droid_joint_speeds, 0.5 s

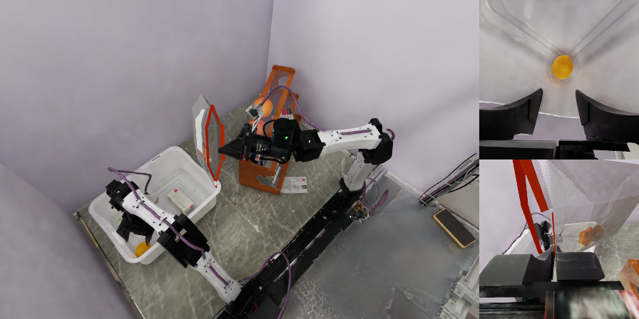R joints 57 92 93 -3 27 31, 323 90 418, 86 51 -3, 43 -75 -51, 2. L joints 10 129 120 -80 -10 61, 405 441 114, -2 16 -99, -78 -63 -9, 71. Camera -76 389 1049, 43 -39 -81, -68 -74 0

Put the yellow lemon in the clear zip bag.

[0.00, 0.00, 0.00, 0.00, 0.00, 0.00, 1.00, 0.00, 0.01, 0.01, 0.01, 0.01, -0.01, 0.22]
